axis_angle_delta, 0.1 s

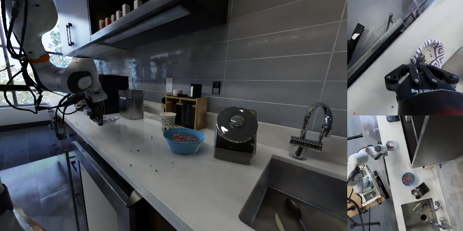R 463 251 206, 31 20 -93, 79 49 37, 13. Camera -8 -443 433, 86 45 -23, 47 -88 3

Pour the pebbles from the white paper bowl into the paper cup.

position: 0.2 -0.2 2.3; rotation: -0.54 -0.63 0.56 0.9; gripper: 0.0
